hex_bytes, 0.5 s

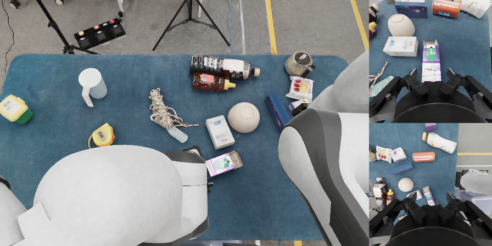R 257 546 152, 0 100 -4, -5 -4 -100, 85. L 71 796 146, 55 81 19, 35 -1 -94, 85. Camera 844, 1 93 36, 100 -1 0

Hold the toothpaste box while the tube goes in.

8008008008008008000038008028AE800800800004
